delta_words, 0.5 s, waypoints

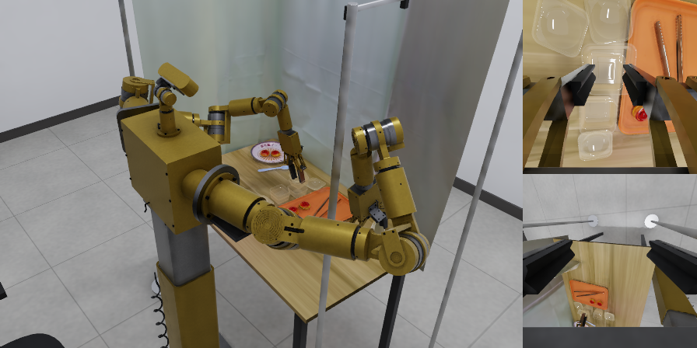R 305 948 1065, 22 96 18, -78 28 -56, 91. L 153 1204 1730, 23 97 -2, 61 -16 -78, 37. Camera 1284, 0 56 83, 100 0 0

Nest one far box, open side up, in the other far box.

R right 0 L left 1 down 6 near 3 tipaway 0 open 2
